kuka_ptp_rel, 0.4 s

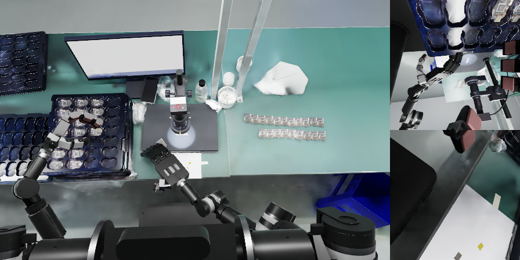R joints 116 -105 -149 -33 52 -24 -17, 335 113 40, -7 96 -27, 82 -10 -56, 117, tips -36 85 167, 68 209 226, 67 236 200, 64 256 168. L joints 80 85 62 106 118 59 -6, 459 359 331, 25 -88 40, -61 18 77, 86, tips -26 -96 161, 0 -184 190, -5 -210 167, -5 -228 136. Camera 60 -48 1466, 34 -2 -94, -4 -100 1

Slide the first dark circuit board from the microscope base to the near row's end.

R: PTP_REL {A1 0.44, A2 0.69, A3 -0.30, A4 -0.27, A5 0.08, A6 0.19, A7 0.83}
R: SET_ring({ring_x 1.3, ring_y -0.3, ring_z -0.4})
L: GRIP(85.9)
